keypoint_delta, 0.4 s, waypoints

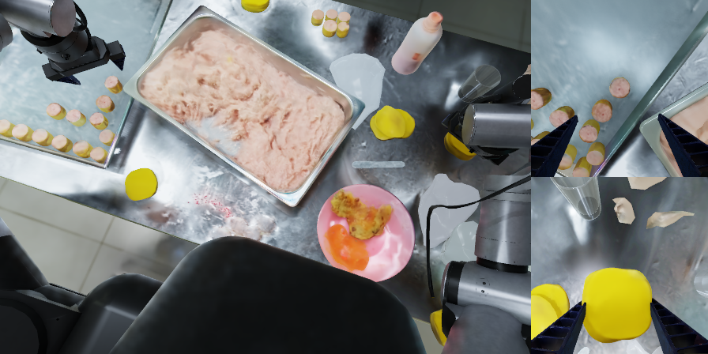R 467 719 302, 35 87 35, 72 0 -70, 75. L -402 697 465, -10 97 24, 92 0 38, 103. Camera 807, 0 96 28, 100 0 0

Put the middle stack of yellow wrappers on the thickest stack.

R466460473535497489496499483 L500500500504500502496500498
